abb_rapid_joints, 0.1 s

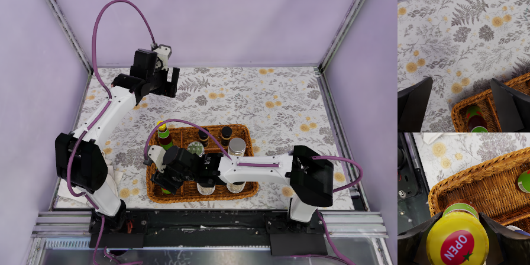R joints 74 98 67 -10 0 1, 126 137 130, 22 73 -65, 96 -29 -1, 51. L joints -20 96 87 -31 1 -2, 438 147 235, 73 -26 -63, -33 -94 0, 85. Camera -183 2 953, 51 2 -86, 0 -100 -2
T_ROB_R: MoveAbsJ [73.7,98.0,66.5,-9.9,0.2,1.3], vmax, fine, tool0;
T_ROB_R: g_MoveTo 51.5;
T_ROB_L: MoveAbsJ [-19.8,96.0,87.1,-31.0,1.0,-1.6], vmax, fine, tool0;
T_ROB_L: g_MoveTo 84.6;

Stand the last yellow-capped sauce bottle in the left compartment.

T_ROB_R: MoveAbsJ [73.6,100.7,63.7,-3.0,0.3,0.4], vmax, fine, tool0;
T_ROB_R: g_MoveTo 10.4;
T_ROB_L: g_MoveTo 85.2;
